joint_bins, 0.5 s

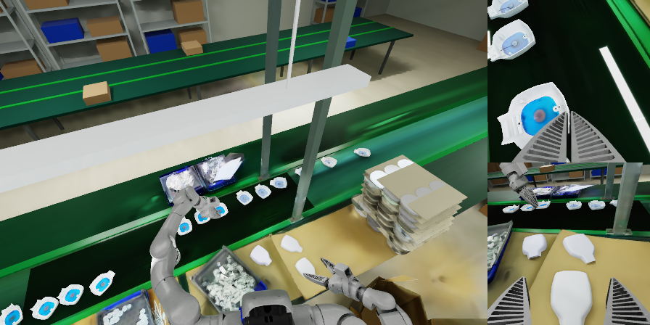R joints -134 -29 53 -142 44 -16 37, 273 -299 122, 67 48 -57, 52 -85 -11, 119. L joints -18 37 73 -53 -10 9 -70, 653 174 45, 12 -40 -91, -99 -4 -11, 3. Camera -113 58 1300, 69 -5 -72, -9 -100 -2

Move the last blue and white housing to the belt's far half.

128 128 128 128 128 128 128 255 126 118 141 151 120 113 133 0
